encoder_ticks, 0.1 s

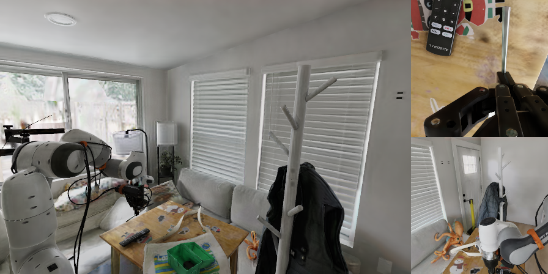R joints 9 -4 21 -127 3 122 5, 437 262 75, -4 0 -100, -40 92 1, 4. Camera -54 -728 668, 71 69 -15, 70 -71 3
2148,2004,2291,603,2079,3437,2108,4

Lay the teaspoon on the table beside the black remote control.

2163,1927,2308,508,2104,3482,2189,0
